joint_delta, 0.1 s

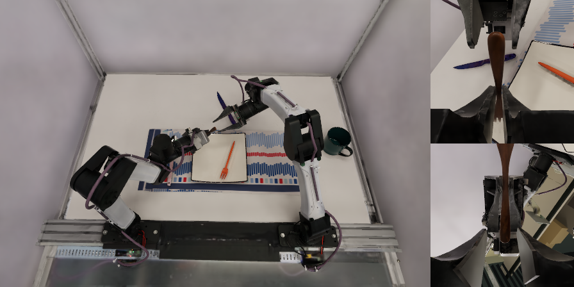R joints 20 134 114 -73 -68 58, 347 5 165, -33 86 -39, -75 -49 -45, 36. L joints -32 94 25 70 21 27, 336 47 128, 58 -81 -9, -75 -49 -45, 7. Camera -168 5 942, 49 1 -87, 2 -100 0

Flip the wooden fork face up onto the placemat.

R517486462543502545501 L500500500500500500493
